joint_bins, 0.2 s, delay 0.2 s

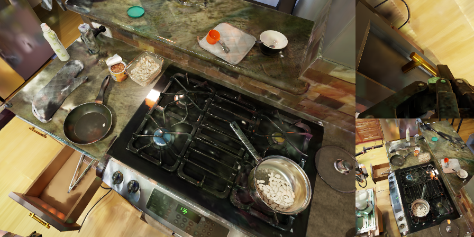R joints 93 19 -9 -142 -105 170 136, 18 471 123, 24 35 -91, -78 63 3, 0. Camera 319 41 987, 42 21 -88, 49 -87 3

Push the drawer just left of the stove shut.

122 130 126 131 125 124 135 1
